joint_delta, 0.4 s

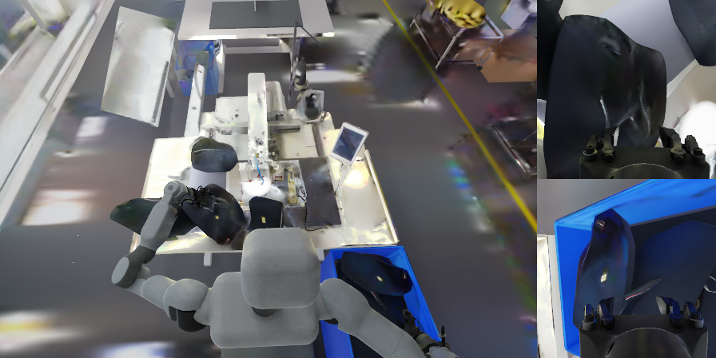R joints 5 -46 -113 91 144 -23 -30, -16 -608 68, 58 0 -82, -82 0 -58, 63. L joints 21 -35 7 -91 -155 18 -75, 548 283 179, 32 -26 -91, 72 -55 41, 58. Camera -88 -12 1439, 51 -2 -86, -4 -100 0

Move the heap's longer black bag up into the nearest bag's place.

done
